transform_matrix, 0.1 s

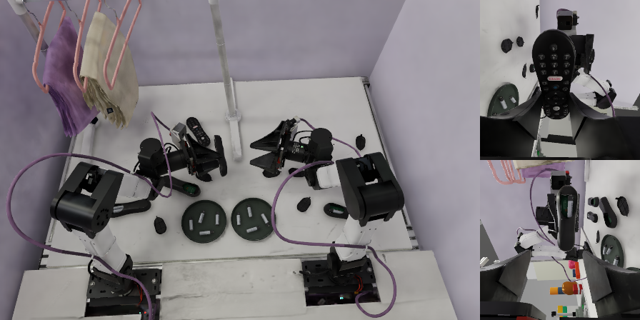R 315 -83 179, 32 95 -3, -7 -1 -100, 79. L 313 29 159, 34 -94 -8, 7 -6 100, 40. Camera -166 -26 967, 50 -1 -86, -5 -100 -1
right matrix: 0.945 -0.066 0.322 0.315 -0.323 -0.008 0.946 -0.083 -0.060 -0.998 -0.029 0.179; gripper: 0.079
left matrix: 0.938 0.066 0.341 0.313 0.345 -0.062 -0.937 0.029 -0.040 0.996 -0.080 0.159; gripper: 0.040

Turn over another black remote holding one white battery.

right matrix: 0.986 0.021 0.162 0.314 -0.163 0.010 0.987 -0.041 0.020 -1.000 0.013 0.171; gripper: 0.080
left matrix: 0.973 -0.009 0.231 0.288 0.231 0.007 -0.973 0.017 0.007 1.000 0.009 0.167; gripper: 0.026
